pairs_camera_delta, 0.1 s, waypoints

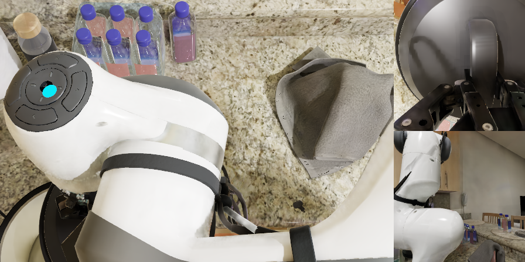R -109 104 658, 1 40 92, -92 36 -15, 29. Camera 967, 0 -42 -91

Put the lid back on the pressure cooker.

position x=-56 y=+8 z=-11 rotation rx=-1.1 ry=+0.3 rz=-0.1 grip=-29
